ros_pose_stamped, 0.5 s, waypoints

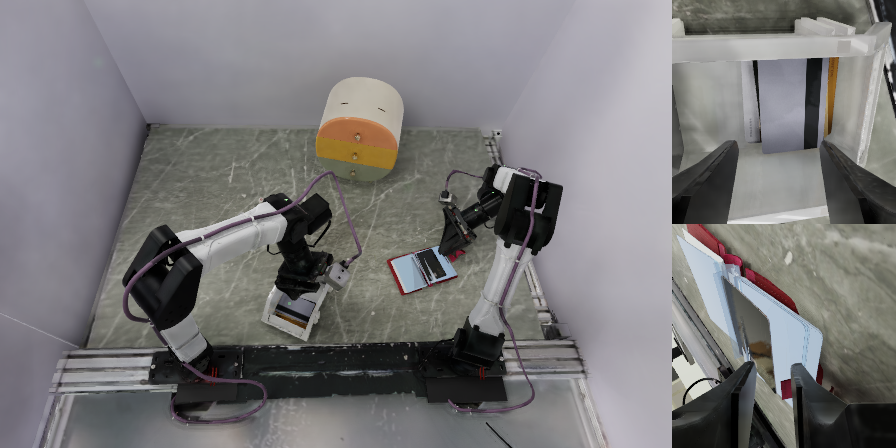R 287 -307 27, -25 75 -61, 18 -58 -79, 23. L 157 71 90, -34 -29 -89, -89 40 21, 47. Camera -175 35 938, 51 -5 -86, -3 -100 4
right_pose: {position: {x: 0.2870, y: -0.3073, z: 0.0271}, orientation: {x: -0.887, y: -0.135, z: 0.072, w: 0.436}}
right_gripper: {position: 0.0234}
left_pose: {position: {x: 0.1566, y: 0.0710, z: 0.0900}, orientation: {x: 0.547, y: -0.804, z: 0.026, w: 0.230}}
left_gripper: {position: 0.0469}

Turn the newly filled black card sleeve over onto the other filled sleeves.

right_pose: {position: {x: 0.2866, y: -0.3010, z: 0.0300}, orientation: {x: -0.887, y: -0.137, z: 0.069, w: 0.436}}
right_gripper: {position: 0.0245}
left_pose: {position: {x: 0.1567, y: 0.0709, z: 0.0898}, orientation: {x: 0.547, y: -0.805, z: 0.026, w: 0.229}}
left_gripper: {position: 0.0480}
